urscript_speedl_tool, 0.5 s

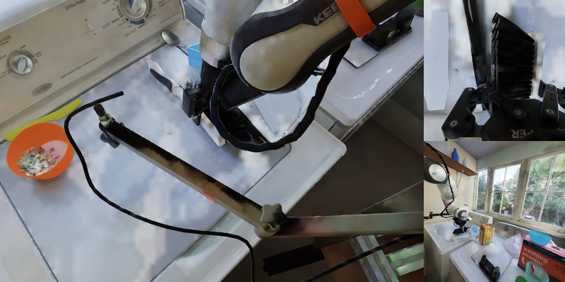R 1 514 329, -13 98 -12, -83 -17 -53, 72. Camera 533, 0 89 46, 100 0 0

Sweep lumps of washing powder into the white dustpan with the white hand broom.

speedl(in_tool([-0.001, -0.001, -0.001, 0.00, 0.00, -0.01]), a=5)
rq_move(158)
